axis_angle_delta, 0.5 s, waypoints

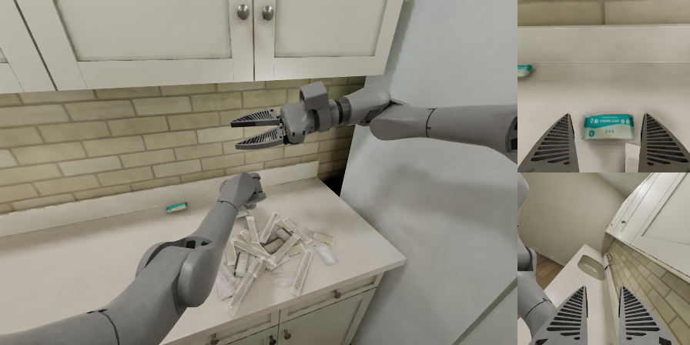R 536 75 476, -16 97 -16, 82 22 53, 56. L 771 127 40, 61 23 -76, 35 -94 -1, 117. Base. Camera 53 22 651, 86 1 -51, 1 -100 -1

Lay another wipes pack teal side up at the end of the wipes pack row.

right position: 0.0 0.0 0.0; rotation: -0.81 -0.43 0.40 0.1; gripper: 5.8
left position: 0.1 0.0 -0.8; rotation: -0.32 0.94 -0.08 1.1; gripper: 11.8
base: 0.0 0.0 0.0
